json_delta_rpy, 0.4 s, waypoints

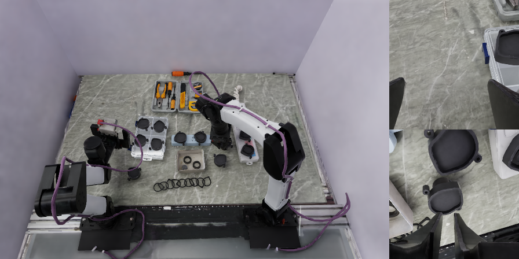R 260 -130 106, 13 -22 -97, -24 -95 19, 13. L 344 301 89, 97 -14 -18, -16 -98 -7, 88. Camera -185 -1 953, 52 -2 -85, -2 -100 1

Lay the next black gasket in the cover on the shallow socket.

{"right": {"position": {"x": -105.1, "y": 37.1, "z": -52.5}, "rotation": {"roll": 7.9, "pitch": -6.0, "yaw": -2.3}, "grip": 0.19}, "left": {"position": {"x": 0.0, "y": 0.1, "z": 0.0}, "rotation": {"roll": 0.0, "pitch": -0.1, "yaw": 0.0}}}
